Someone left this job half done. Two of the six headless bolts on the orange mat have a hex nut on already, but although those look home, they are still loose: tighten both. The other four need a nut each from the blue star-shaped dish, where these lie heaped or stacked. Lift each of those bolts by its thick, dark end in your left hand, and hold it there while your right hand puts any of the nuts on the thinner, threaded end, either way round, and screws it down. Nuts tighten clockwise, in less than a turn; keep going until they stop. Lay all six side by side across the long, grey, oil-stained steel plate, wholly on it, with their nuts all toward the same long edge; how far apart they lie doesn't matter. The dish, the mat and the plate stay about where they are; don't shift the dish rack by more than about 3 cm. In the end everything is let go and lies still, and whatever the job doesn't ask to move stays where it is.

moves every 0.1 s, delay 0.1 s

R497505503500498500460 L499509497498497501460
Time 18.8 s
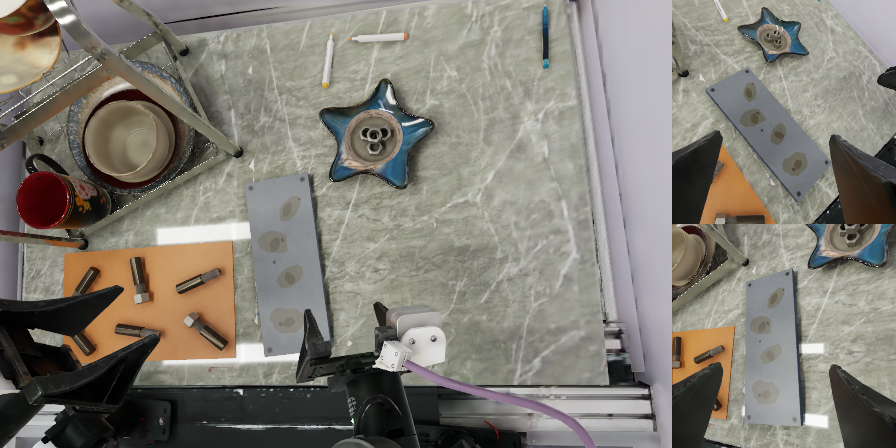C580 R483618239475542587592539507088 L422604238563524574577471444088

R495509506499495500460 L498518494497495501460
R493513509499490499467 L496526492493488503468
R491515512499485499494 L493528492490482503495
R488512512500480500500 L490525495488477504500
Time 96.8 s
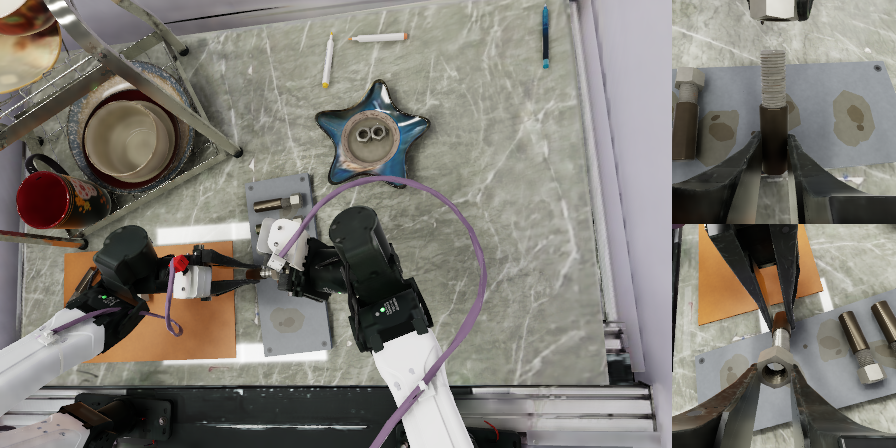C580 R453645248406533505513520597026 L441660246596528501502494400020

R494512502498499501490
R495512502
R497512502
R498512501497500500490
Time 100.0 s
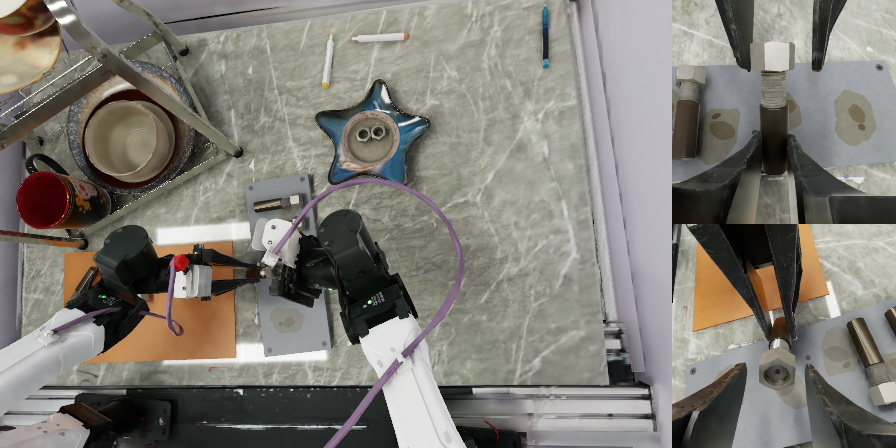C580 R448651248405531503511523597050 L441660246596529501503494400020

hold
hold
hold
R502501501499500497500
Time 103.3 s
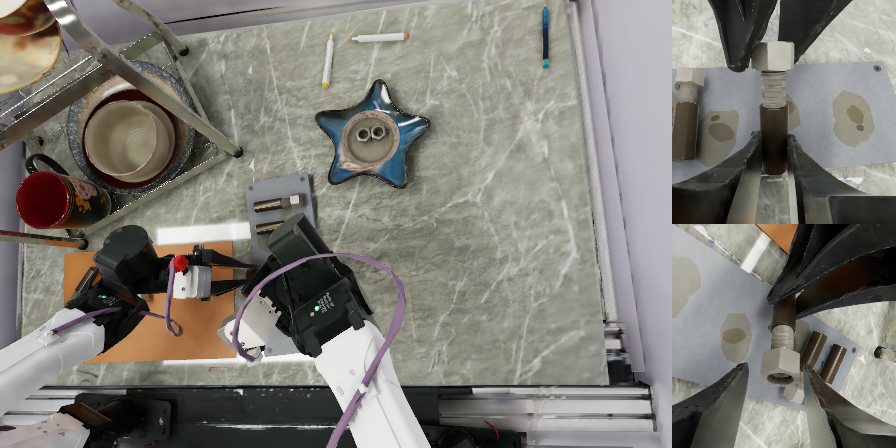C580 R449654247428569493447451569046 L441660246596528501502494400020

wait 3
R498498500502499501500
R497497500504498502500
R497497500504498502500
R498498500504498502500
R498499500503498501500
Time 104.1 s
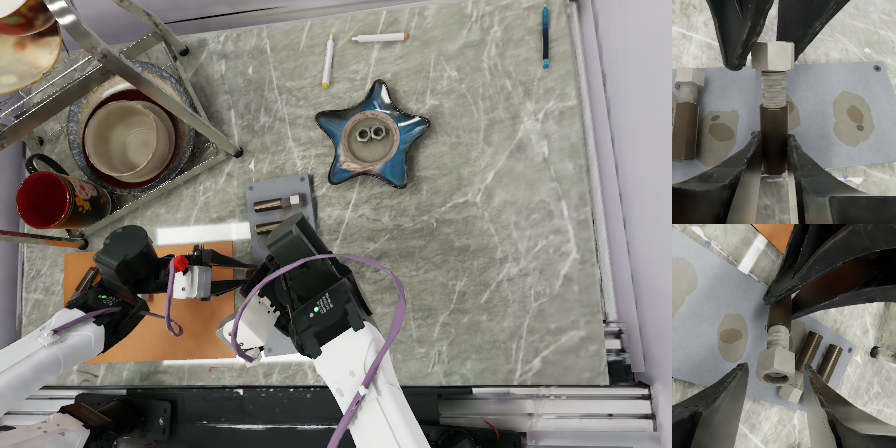C580 R449653248427569494447450568046 L441660246596528501502494400020

hold
R499502499501499501460
R500502499501499500460
R500502499500499500466
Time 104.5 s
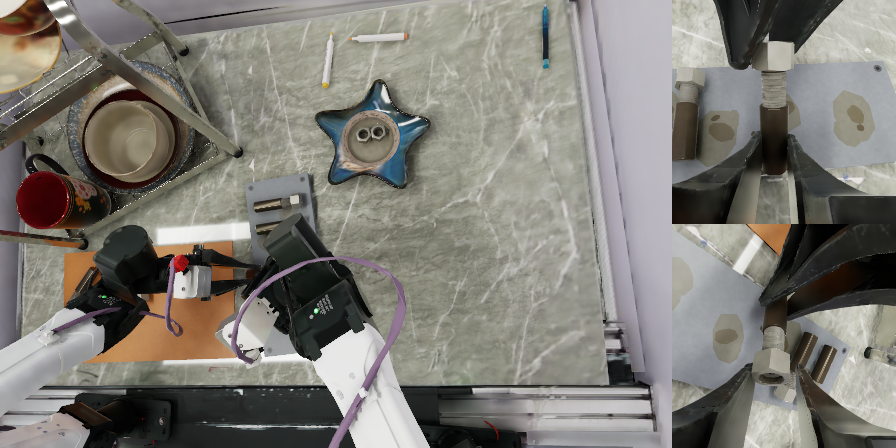C580 R448652248427568494447448567030 L441660246596529501503494400020

R500501499500500500476
R500501499500500500476
R500501499500500500476
R498502499
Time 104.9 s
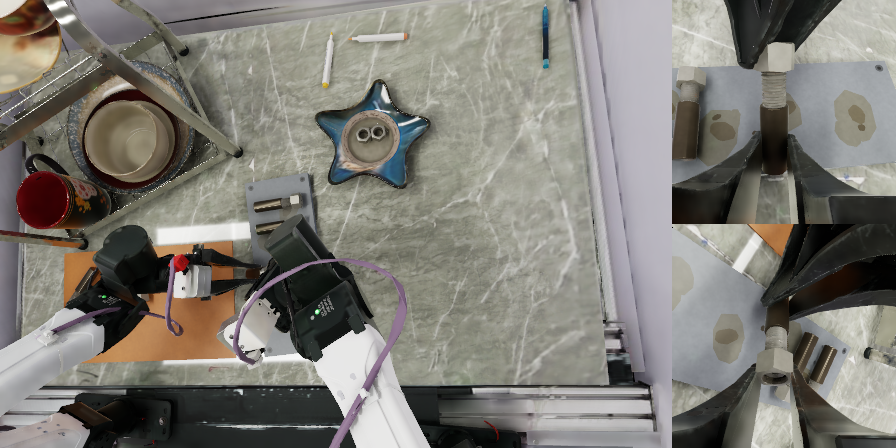C580 R448653248427568495447447566025 L441660246596529501503494400020

R496504499
R495505499
R493507499
R493507499497502500490
R493506499494505500490
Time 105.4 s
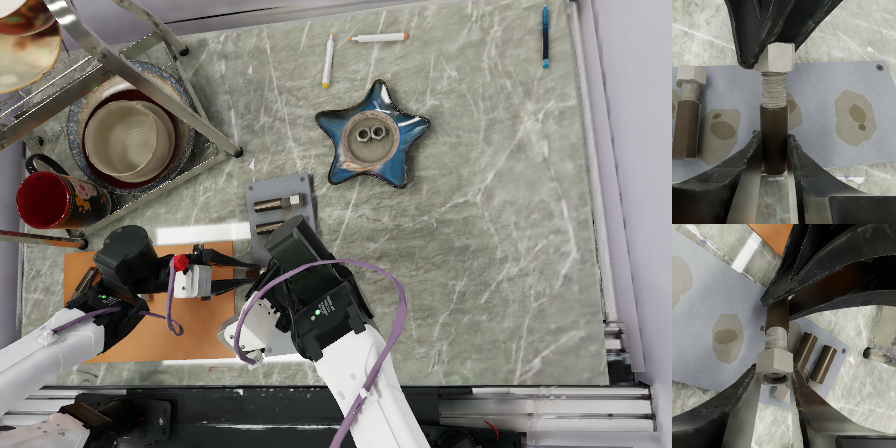C580 R448653248427568495447447566025 L441660247596529501503494400020

R494506499489509499490
R494506499485513499490
R494505499477519499490
R494505499471524499490
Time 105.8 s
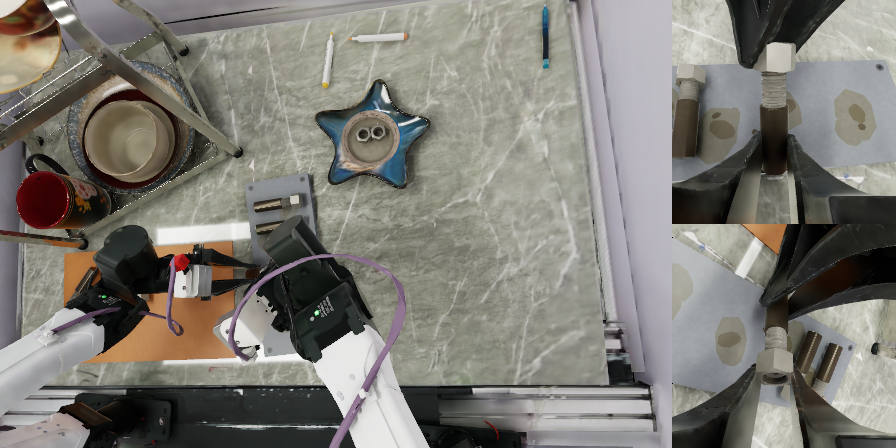C580 R448653248426568496452452573025 L441660246596529501503494400020

R494505499458535498490
R494505499448544498490
R494506499440552498490
R494505498436556499490
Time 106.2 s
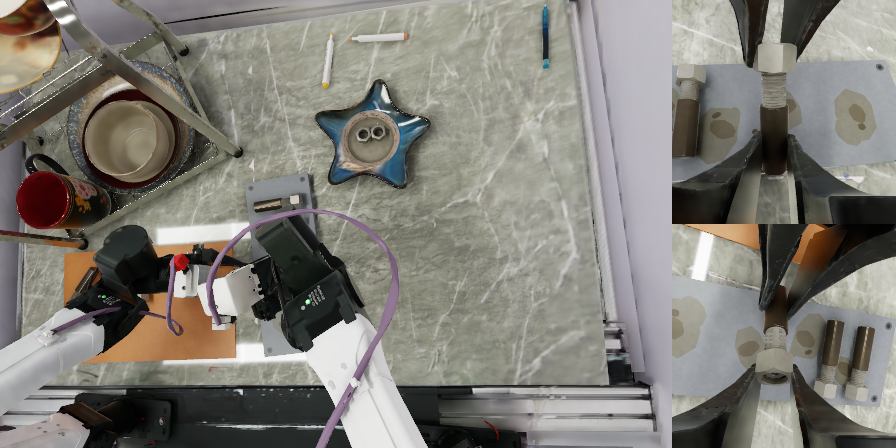C580 R448653248427569496477481596025 L441660247596529501503494400020

R495505498434558499490 L501499499
R495505498433559499490 L501499498
R496504498432559499490 L501499498
R497503498432559498490
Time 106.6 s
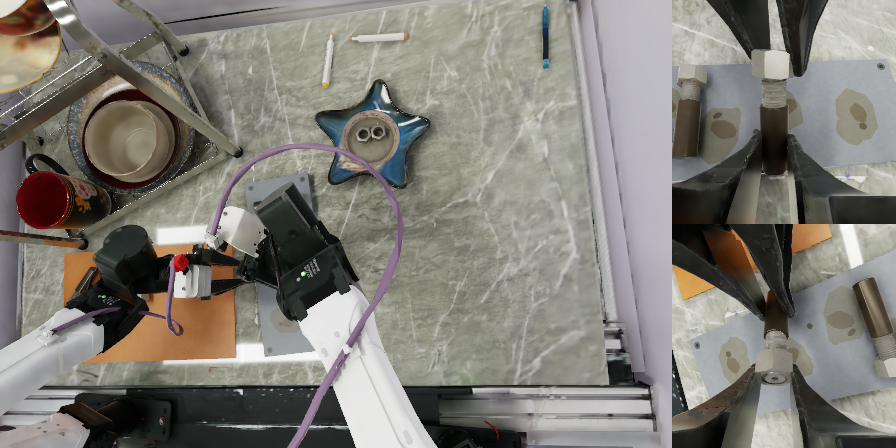C580 R447654248428569496528535589025 L441660247596529501503495400020

R496502498440552499490
R496502499449544499490
R495502500456538499490
R495503500460534499490
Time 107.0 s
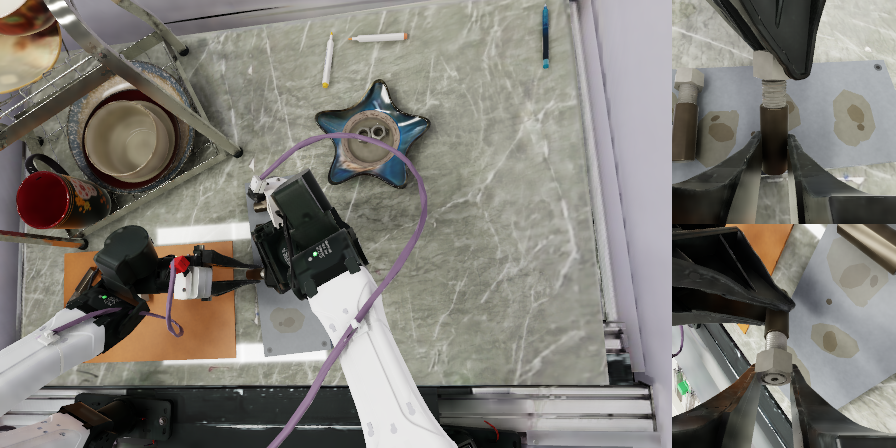C580 R448653247428569495562567541025 L441660246596528500502495400020

R495505500461532500490
R495505500462532500490 L499502500
R495506501462532500490 L498502501
R494506501462532500490 L498502501
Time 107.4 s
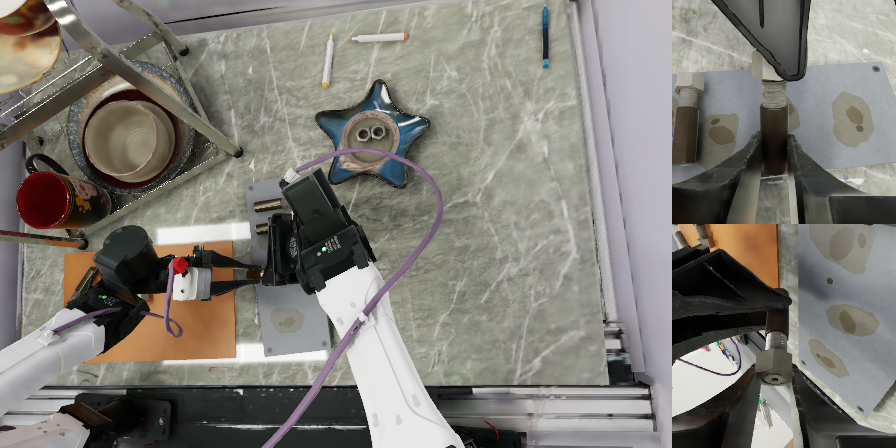C580 R448653247428569495569572501025 L441660246596527500501495400020

R500500500500500500490 L498503502
R500500500500500500490 L498503503
R500500500504497500490 L499503504501497501490
L499503504
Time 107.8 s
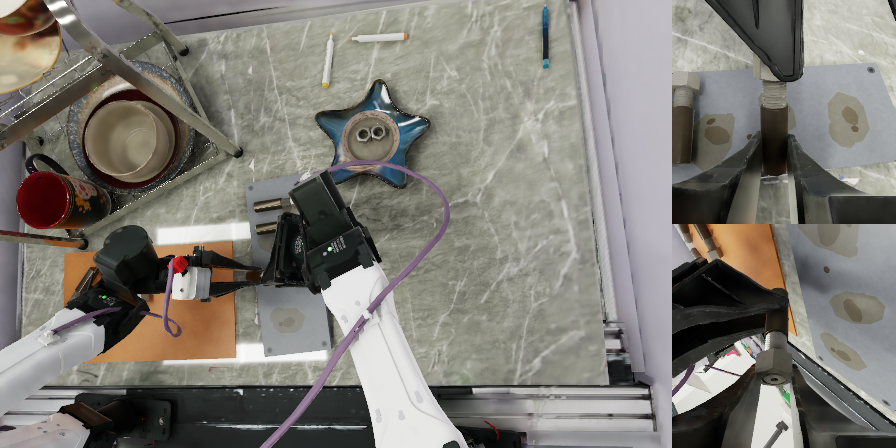C580 R448653246427569494569571486025 L441659245596527499500493400020

L498503504
R500500500500500499520 L498503503
R500500500500500499520 L499502503
R500500500500500499519 L499502502
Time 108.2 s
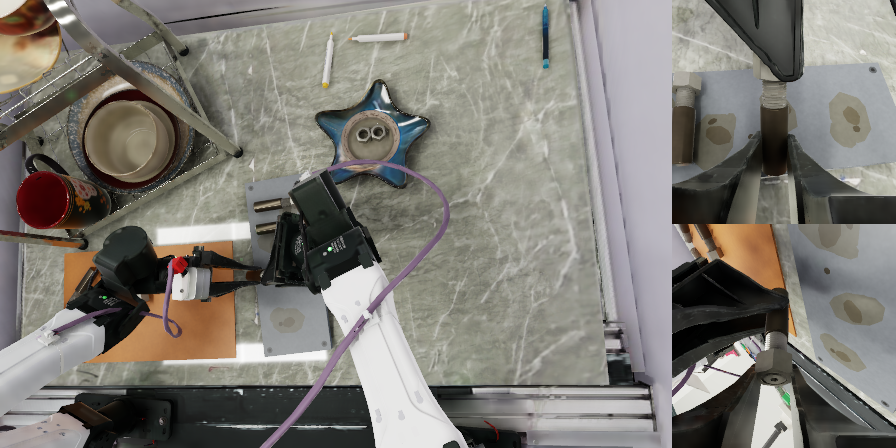C580 R448653246427568494569572487033 L441659246596527500501495400020

L499503498
R502500501 L498504495497501501490
R502500502 L499504494497502501490
R502500502 L499504494497502501490
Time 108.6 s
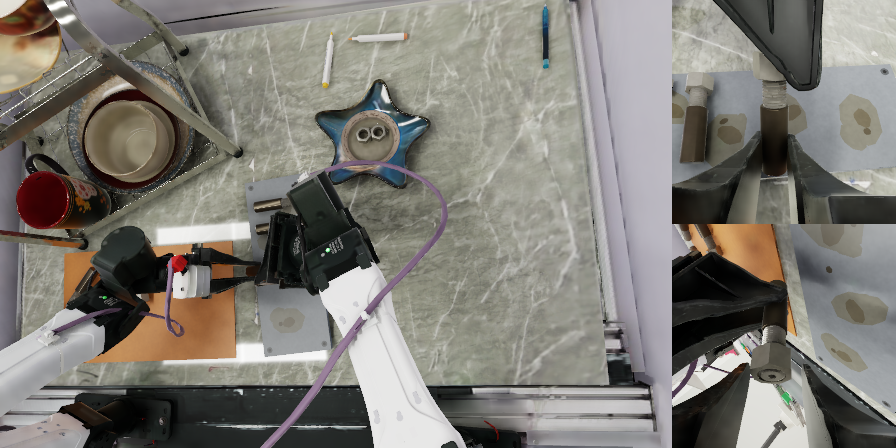C580 R448653246427568494569572487044 L441659248596527503504497400020

R510493502 L499504494497502501490
R518486504 L499503495497502501490
R527482513506497499500 L500501497498501502490
R534479524511493499500 L502498500
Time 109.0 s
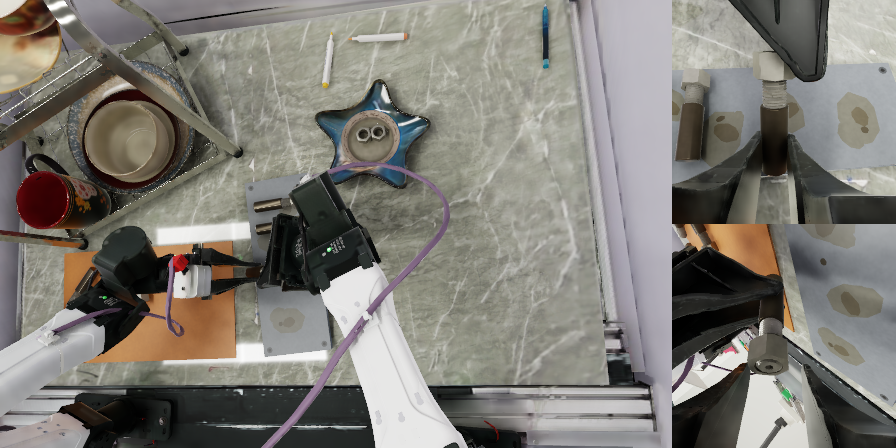C580 R450652245428569492570570486044 L441660247596528502504495400020

R531483524512492499500 L503496502500501502490
R529492524515488497500 L505492507502500504490
R528504522515485495500 L507488510504500507490
R529511528517482494495 L509485514505499510490
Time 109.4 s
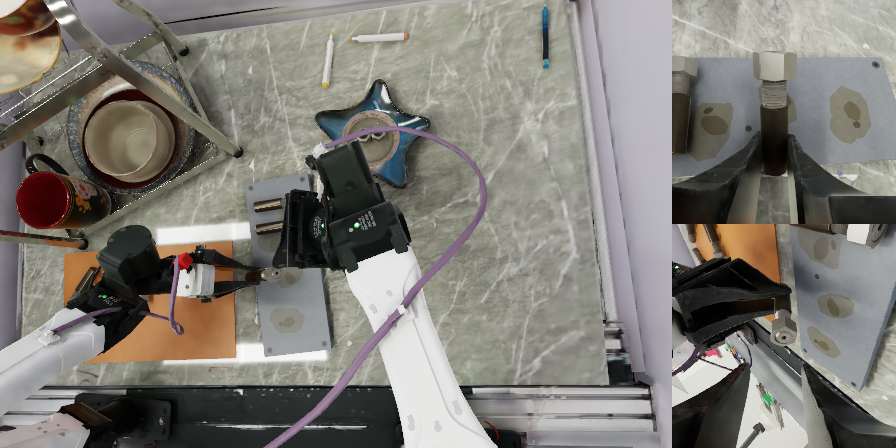C580 R458644254428570499570572502044 L441662246595532500504490401020

R530517533519482493495 L508484515505498513490
R532520535520482492500 L507484516505497515490
R532521535521482492500 L505486515505497518490
R531520537522481492500 L504488515504497519490
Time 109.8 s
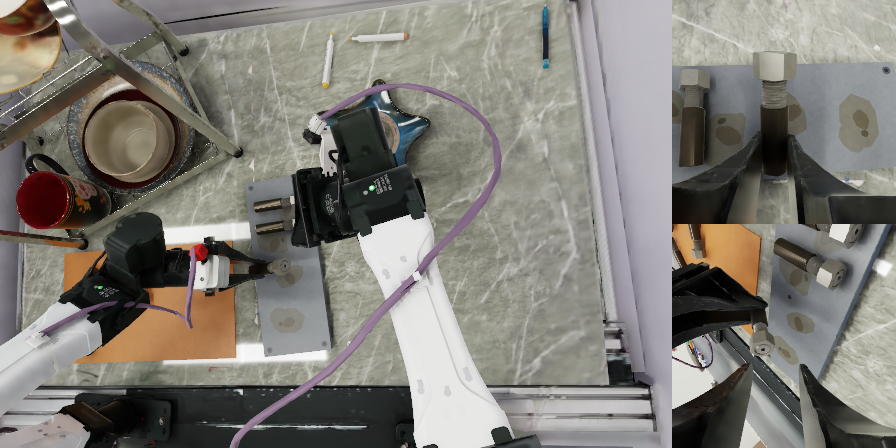C580 R464645264430572502569567527039 L444659249591542501505491400020

R531520538522481492500 L503489515504496521490
R531520538522482492500 L503494516504496521490
R531520538522482492500 L502501516503496522490
R531520538522482492500 L500511513502496523490
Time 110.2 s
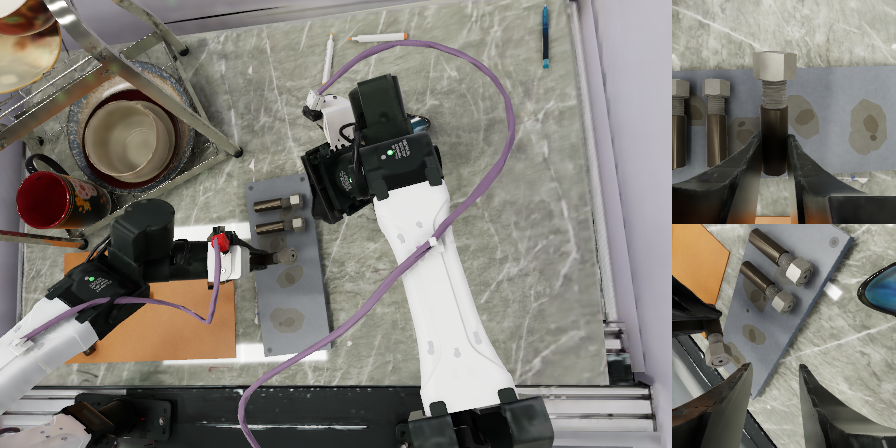C580 R471647276432573508565555553039 L447654253582557504508495400020

R530520539522482492500 L497520511500496524490
R530520540522482492500 L494523507501496524490
R531521540522482492500 L494521506502496523490
R531521540522482492500 L494518506503497520490
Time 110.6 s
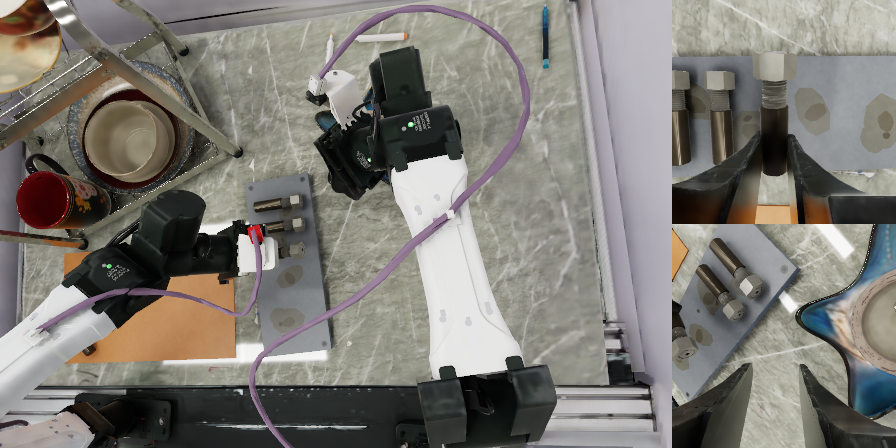C580 R478648288433573514556537574039 L448659254569572504511495401020

R531522539522482492500 L495515507503497517490
R531523539522482492500 L495515508503498512490
R528523537520483492500 L495515508503498508490
R522521528515487494500 L496511508503499505490
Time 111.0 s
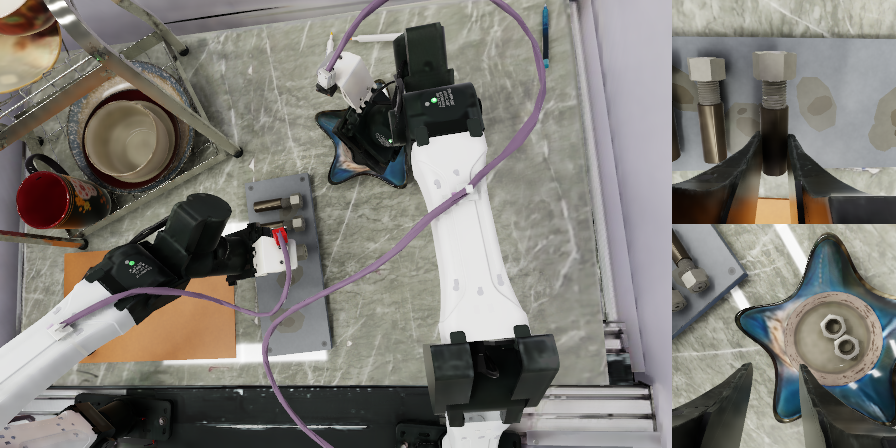C580 R485651300434572520544515588039 L447664254558581505513496401020

R519523522510490495500 L498509507503499503490
R516525517506493497500 L499508506503500502490
R514524517504495498500 L499509506503500502490
R514525515502497498500 L499510506503500502490
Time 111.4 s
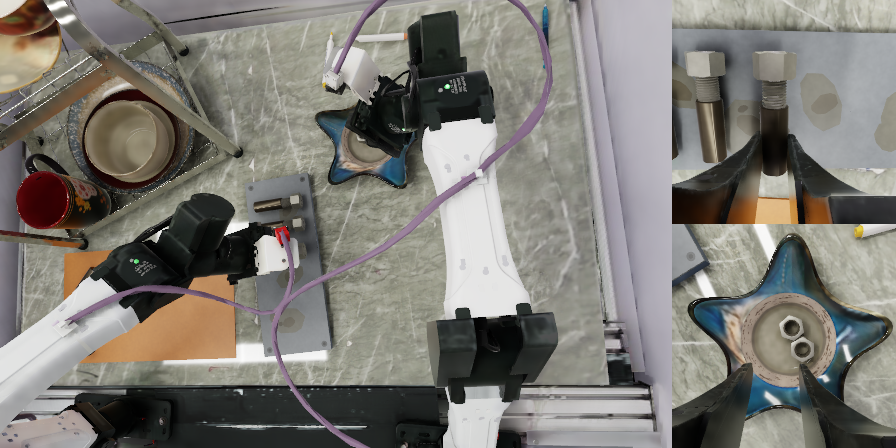C580 R489654307435572523535502594039 L446666254557582505514497401020

R512523511501497499500 L499510505503500502490
R510520508 L499510505503500502490
R508519505 L499509505503500502490
R506521503 L499510505503500502490
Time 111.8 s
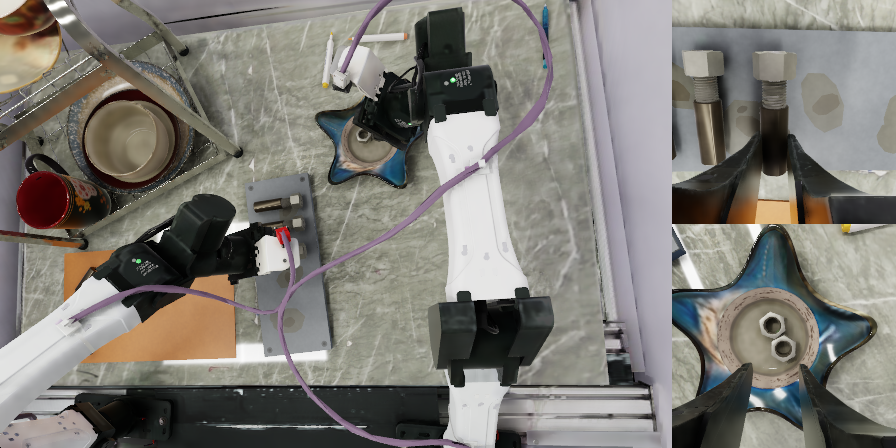C580 R491657310435572524532498595039 L446667254556582505514497401020

R505522502 L499510505503500502490
R505524501 L499511504503500502490
R505524501 L499509504503500502490
R505523501 L500508505503500502490
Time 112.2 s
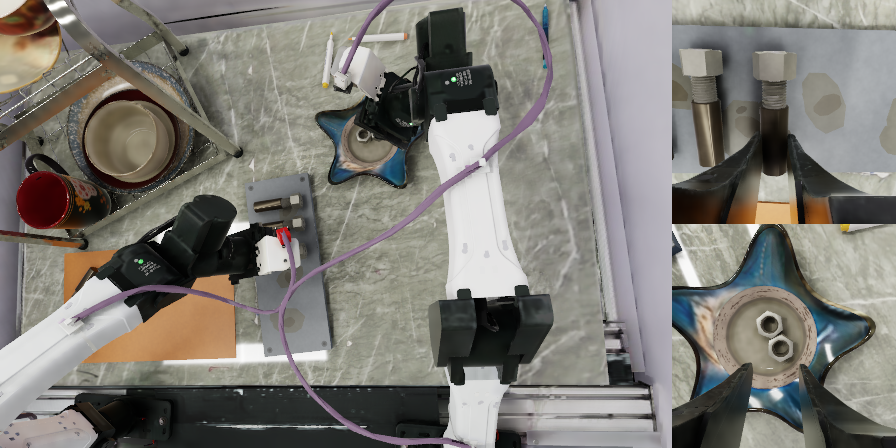C580 R491658310435572523531498595039 L446668254556582505514497401020

R505519502 L500507505503500502490
R505518503 L500506505
R505518503 L500506505
R505518503 L500505504
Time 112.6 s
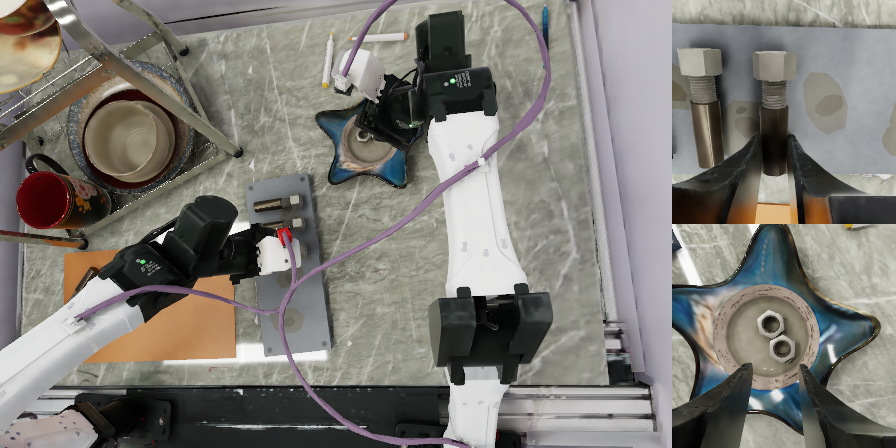C580 R491659310435572523531498595039 L446668254556583506514498401020

R504517502 L500503503
R502512501 L500501502
R500504500
R498498500
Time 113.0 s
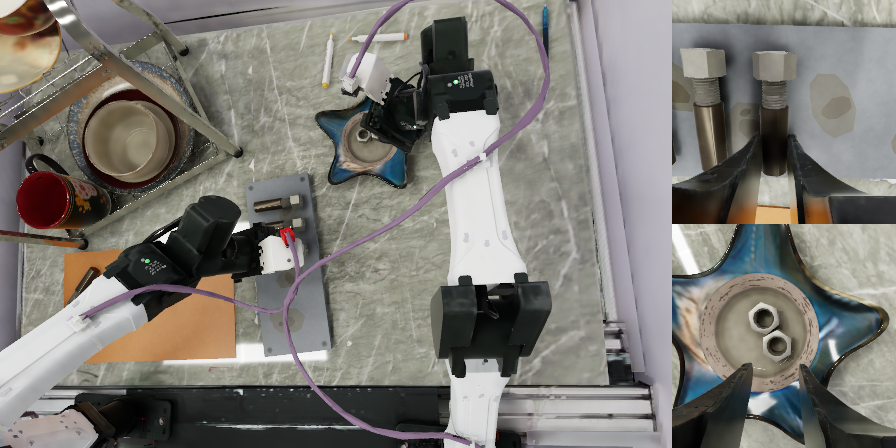C580 R493664311435573522533500595039 L446670255555583508514500401020

R497497500
R498498499
R498498499
R499498499
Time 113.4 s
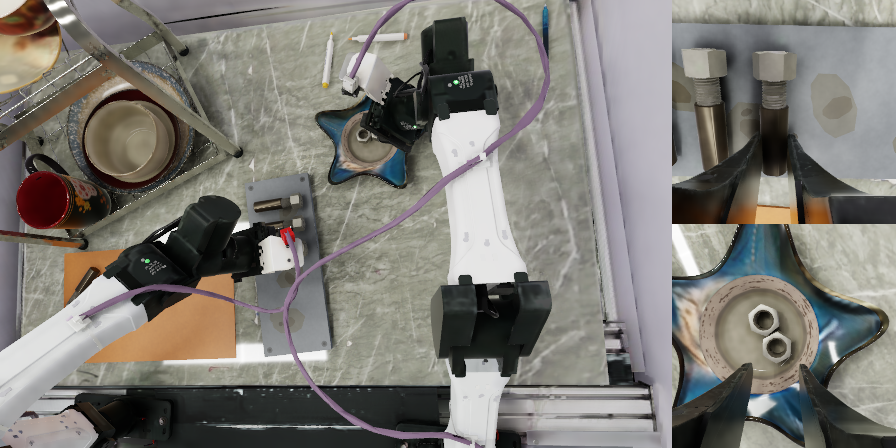C580 R493664311435572522532500595039 L446670256555583508514500401020

R499497499
R499497500
R499497500
R500498500
R501498500
R500497500
R500498500
R500498500
R500498500
R500498500
R500498500
R500498500 L500500500499500499519
R501498500 L500500500499500499519
R500498500 L500500500499500499518
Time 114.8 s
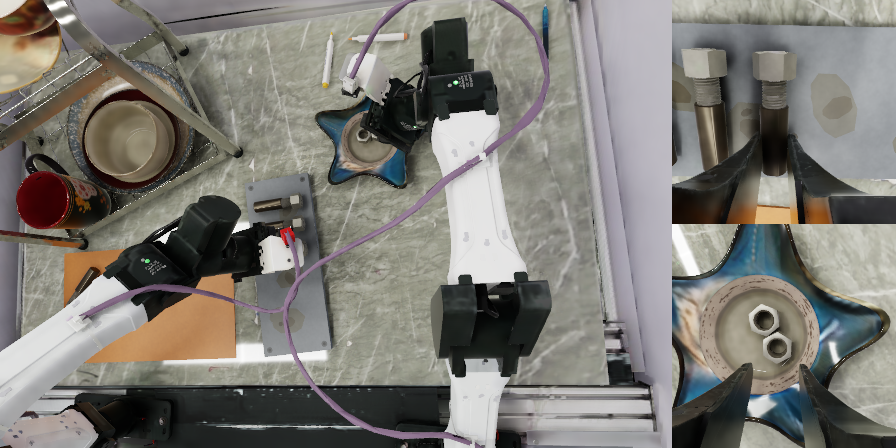C580 R493664311435572522532500595039 L446669256555583508514500401028

R500498500
hold
R501498500 L499501499
R501498500 L499501499
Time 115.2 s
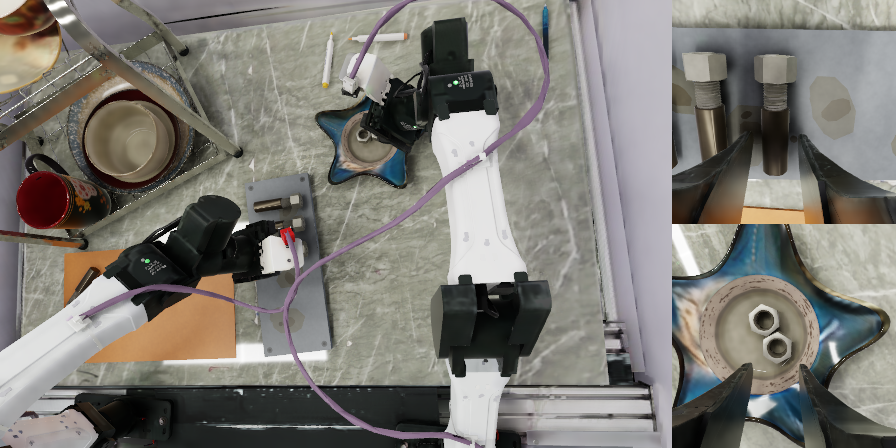C580 R493664311435572522532500595039 L446669256556583507513500401038

R500498500 L498499499
R500498500 L498497499
R500498500 L497489498
L495481498
L490466497500499501507
L487450498501499500507
L476446495501493500505
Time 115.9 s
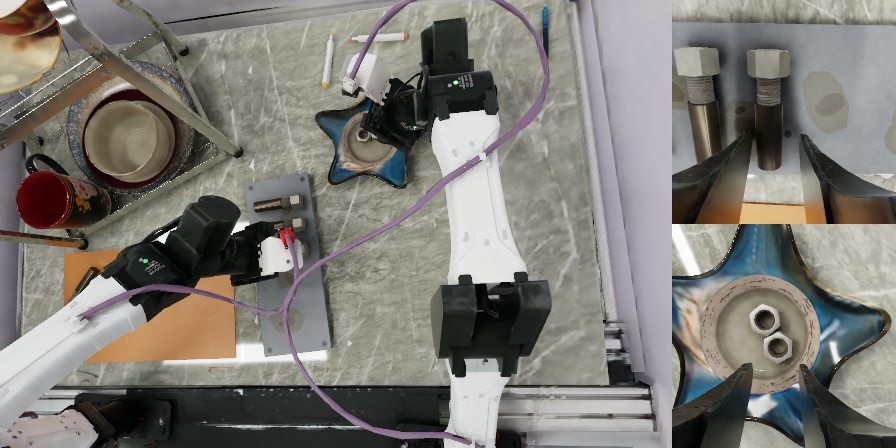C580 R493664311435572522532500595039 L445668254555584505513498401042

L465450493501487499500
L462466490500485501500
L457485486497479503500
L455498484495475504500
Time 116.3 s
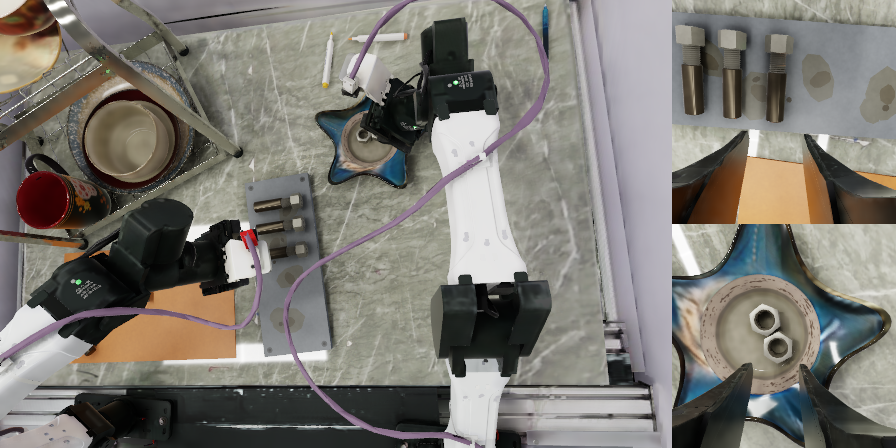C580 R493664311435572522532500595039 L440652253558580513520502402044

L452505484494470505500
L452502488497468504500
L455498492499467502500
L456498494500466501500
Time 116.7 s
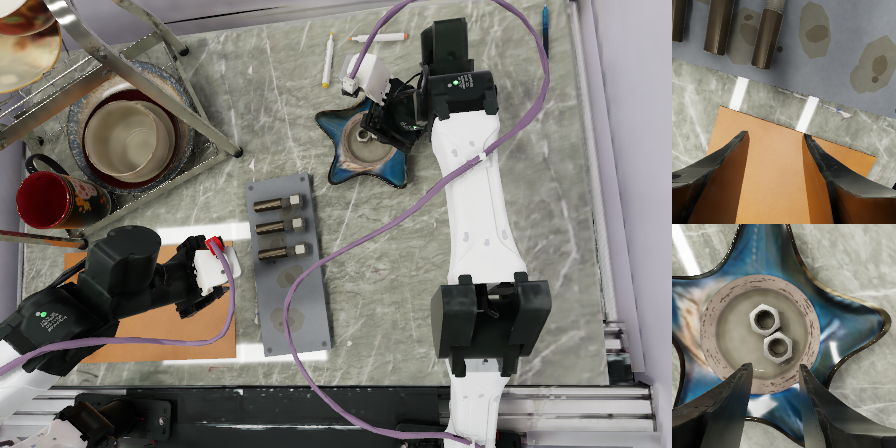C580 R493664311435572522532500595039 L428653246551583520541497409044

L456500495500466501500
L456501495500466502500
L456502494500466502500
L455502494500466502500
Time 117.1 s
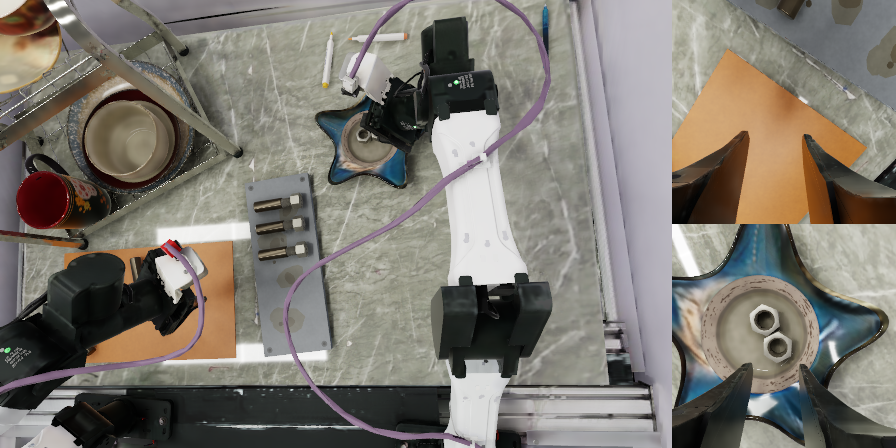C580 R493663311435572522532500595039 L416652241544584533565496424044

L454503492500465502500
L453504491499465503500
L452506488498466503500
L451508487497466504500
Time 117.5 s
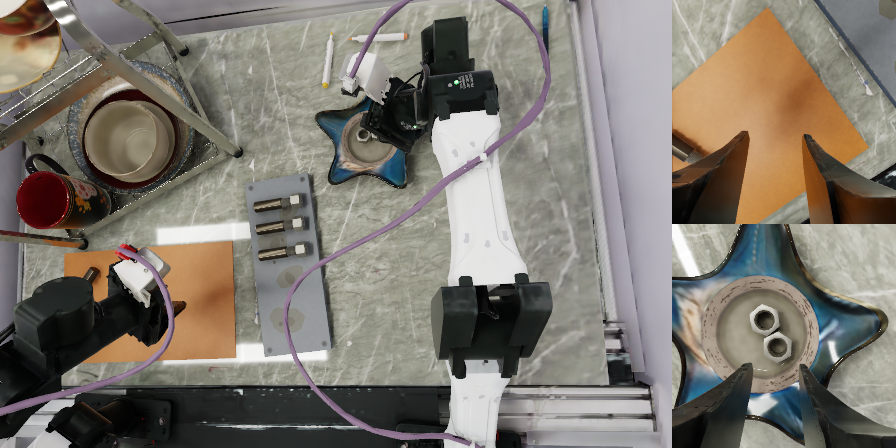C580 R493663311435572522532500595039 L406651239534583545583496445044

L450509485496466504500
L450510484496466504500
L449510483496466504500
L449510482496466504500
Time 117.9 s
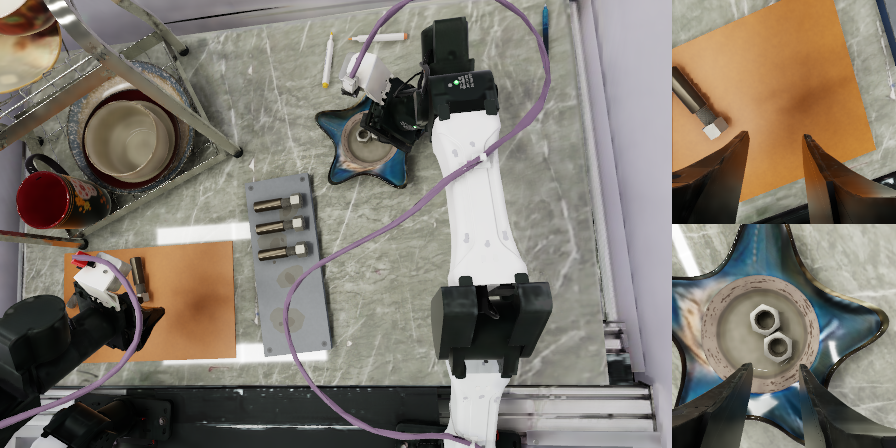C580 R493664311435572522532500595039 L395652235522583551595494470044

L449510481495466504500
L450510480495466504500
L450510479494467505500
L450511478494467505500
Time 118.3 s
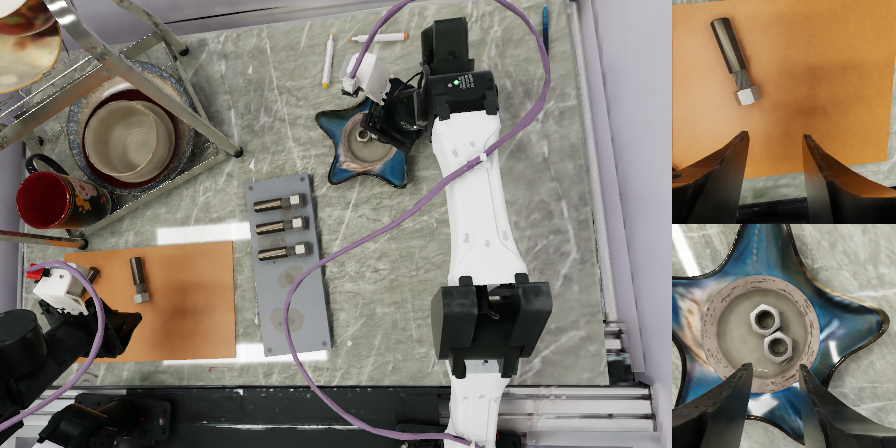C580 R493664311435572522532500595039 L383652231507584555600493498044

L450511478494467505500
L451511477494467504500
L452511476494468504500
L453510475494469504500
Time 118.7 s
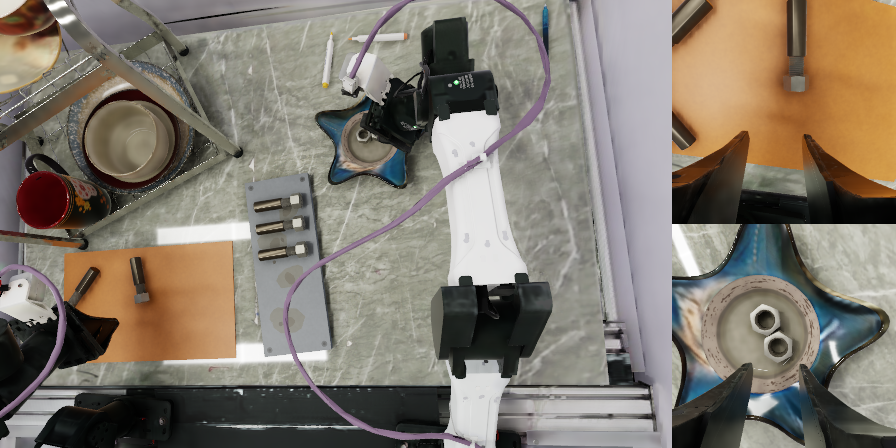C580 R493664311435572522532500595039 L371653226491585553596493528044

L454511475494470504500
L455512475493470503500
L455515475493473503500
L459516476493477503500
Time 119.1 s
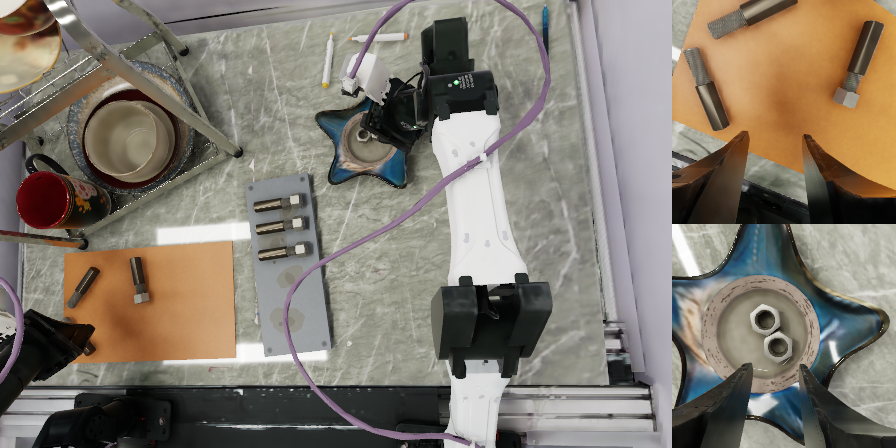C580 R493664311435572522532500595039 L358654221477585547584493555044

L465515478494483503500
L478511485496491503500
L483511490497496503500
L487513494498499503500
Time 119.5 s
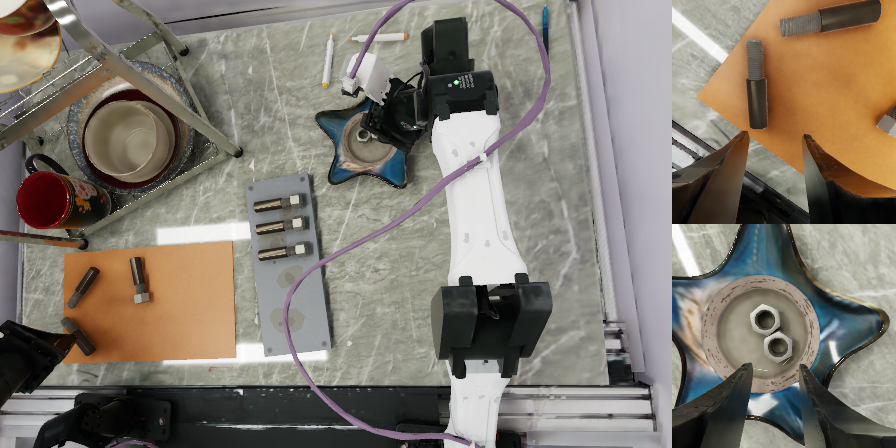C580 R493664311435572522532500595039 L349658215468587538571496570044

L486515494498499503500
L487514495498499503500
L488511496499499503500
L490508497499499503500
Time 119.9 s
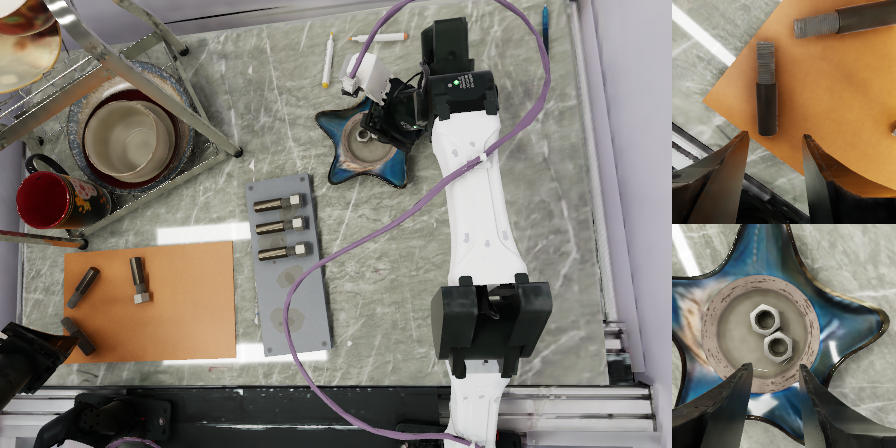C580 R493664311435572522532500595039 L347661214468587537571496571044

L492509497499499503500
L494511497498499503500
L494513497498499503500
L494510497498499503500
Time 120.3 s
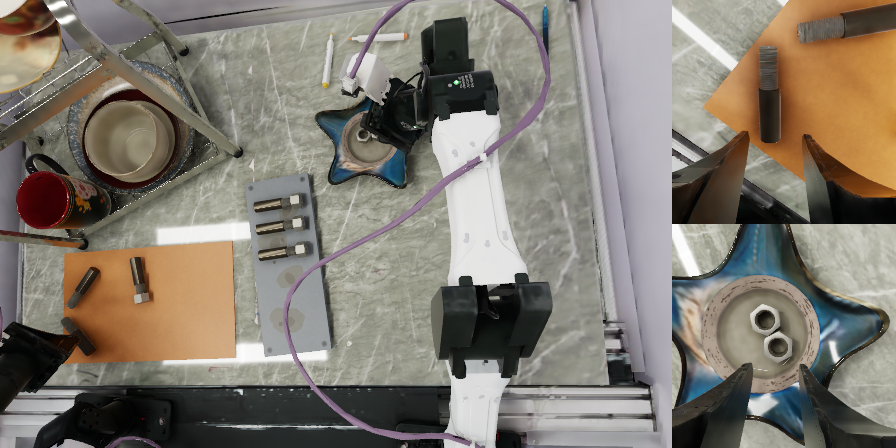C580 R493664311435572522532500595039 L346663214468587537571496570044

L494506497499499503500
L494503497499499503500
L494504497498498502500
L495504496498498502500
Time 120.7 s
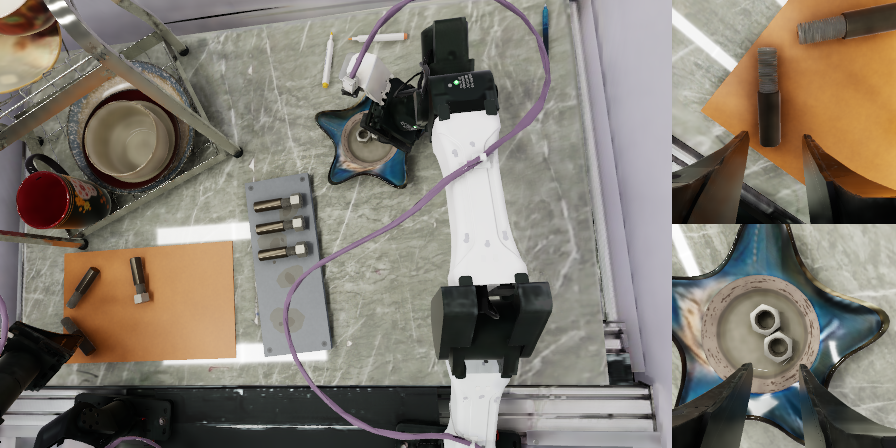C580 R493664311435572522532500595039 L346664214468587538571496570044

L495504496498498502500
L495504496498498502500
L496502496
L497501498
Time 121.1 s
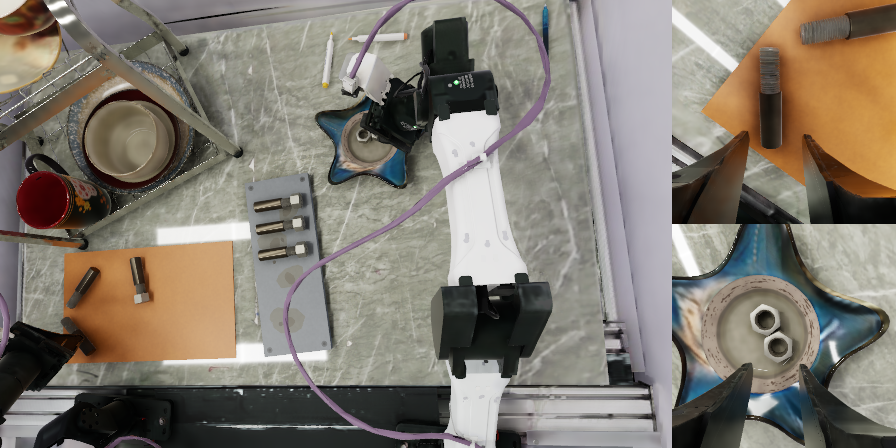C580 R493664311435572522532500595039 L345665214467587537571496570044

L498500498
hold
hold
hold
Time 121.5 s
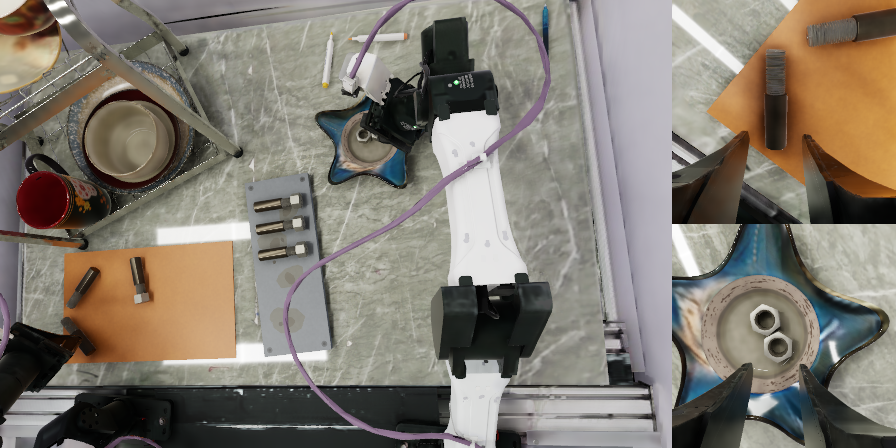C580 R493664311435572522532500595039 L345665213466587536570498571044

hold
hold
R497511497498500500500 L502509500
R493520495497501500500 L503516500
R494520495497501500500 L503516500
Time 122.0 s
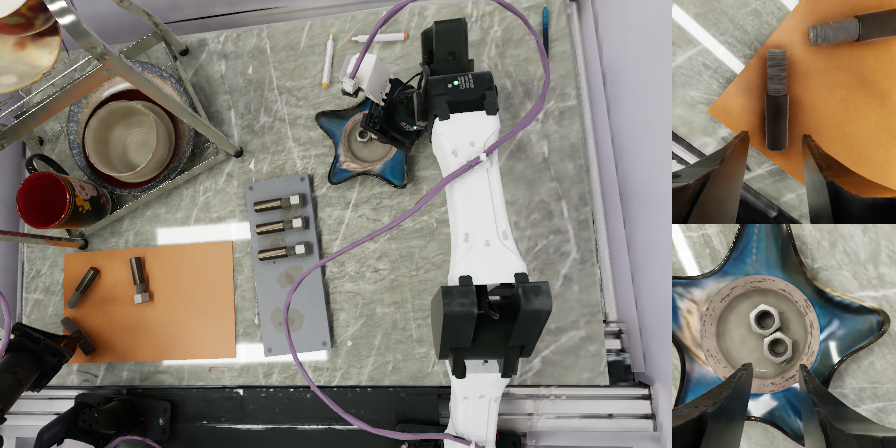C580 R493665310435572522532501595039 L345666213466587536570498571044

R494515498 L501513502
R492506504 L499510505501500501500
R491505505 L498511506
R491506503 L499511505
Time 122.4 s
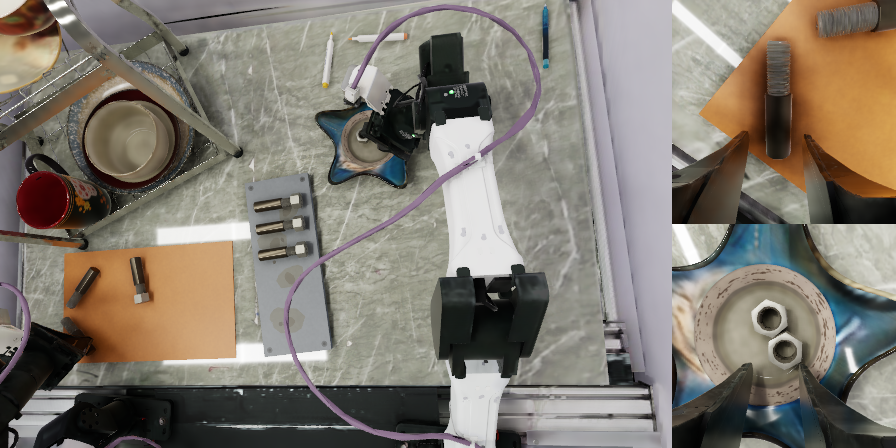C580 R492671309435573521533503594039 L345671212466588534570499571044

R492508502 L499509505
R494510501 L499506505503499501500
R494511501 L499503505503499501500
R494512500 L499502504
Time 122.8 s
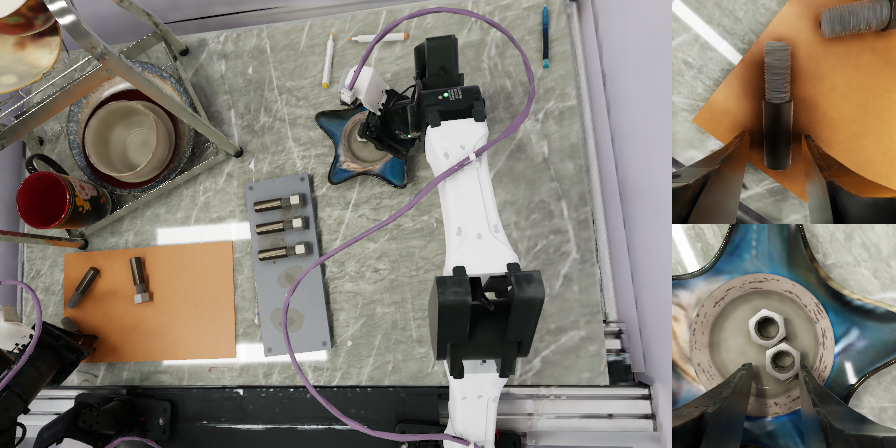C580 R491672310434572522532501595039 L345674212466588534571500571044

R494511500 L500502503
R495510499 L500502503
R496509499497501499500 L501502502
R497509498497501499500 L501502502
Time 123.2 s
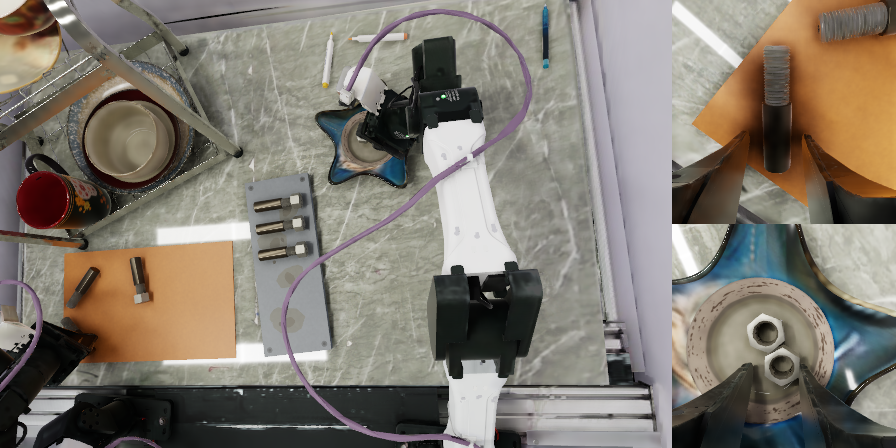C580 R490672310434572522532500595039 L345674213465587535571500571044

R497507499 L501502502501499499460
R497504501498501499500 L501502501501499499460
R497501503499501499500 L501502500500499499468
R497498504500501499500 L501502499499499499481
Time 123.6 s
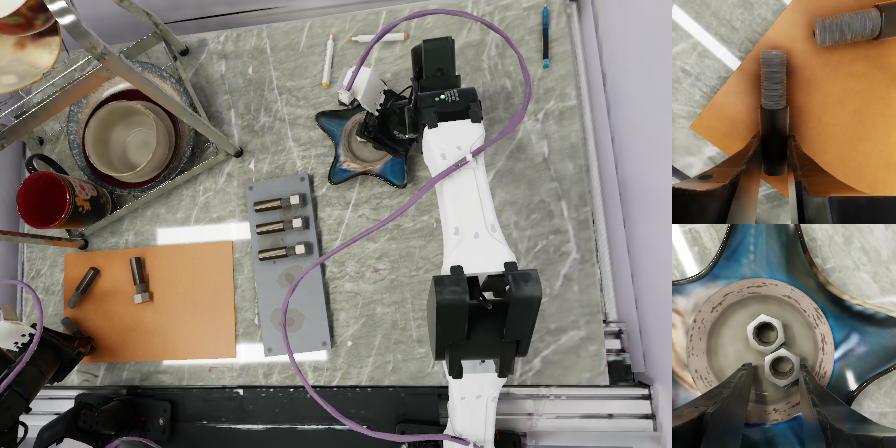C580 R490672310434572522533500594039 L345674213465587536571499571020

R498500504 L501502499500499499481
R498502502 L501502499500499499481
R498503501 L501503499
R498503500 L501502499
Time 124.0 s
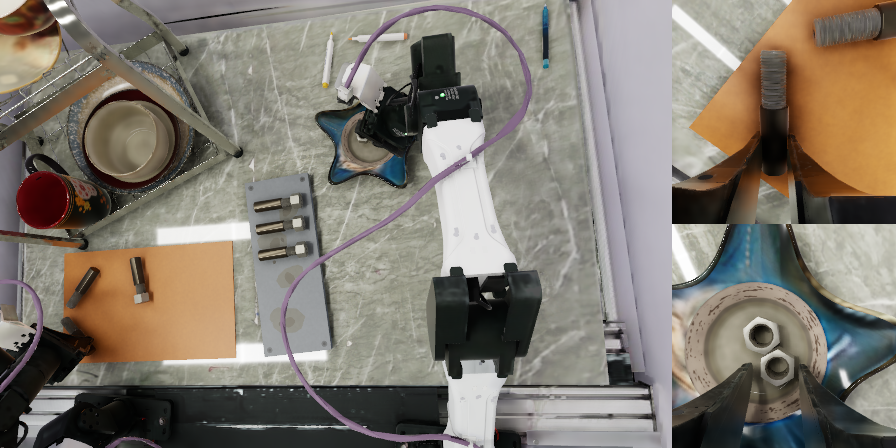C580 R490671311435572524533499594039 L345674213465587536571499571020

R498504500 L501502499
R497504500 L501502499
R498505499 L502502499
R499508497 L502503499
